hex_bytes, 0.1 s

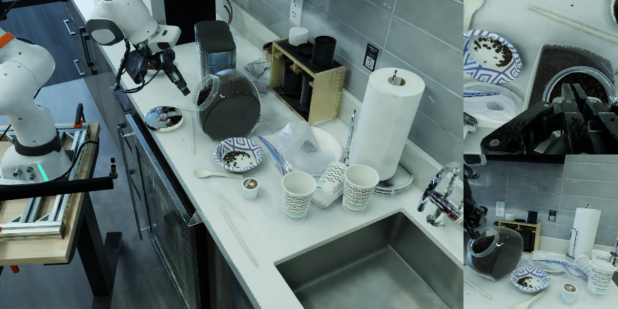R -135 729 1137, 43 89 11, -42 9 90, 7. Camera 921, 0 65 76, 100 0 0

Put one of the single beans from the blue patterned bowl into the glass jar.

7C883987D800800800FFF
